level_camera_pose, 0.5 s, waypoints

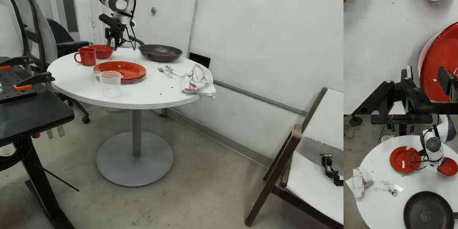R -334 275 1136, -36 93 10, -87 -37 33, 41. Camera 353, 6 53 85, 99 -11 0
R416569534464593510413463533041

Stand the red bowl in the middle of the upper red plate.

R415576537465593513413463533000
